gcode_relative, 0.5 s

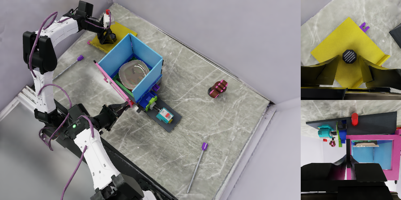R 250 36 168, 68 -15 -72, 21 98 0, 12. L 556 384 47, 57 -51 -65, -67 -75 0, 70. Camera 201 -149 883, 20 15 -97, 58 -81 0

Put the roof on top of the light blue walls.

T1 G91 G1 X0.0 Y0.0 Z0.0 A0.0 B0.0 C0.0 S0.0
T2 G91 G1 X-0.1 Y-0.1 Z-0.7 A0.0 B0.0 C0.0 S70.1
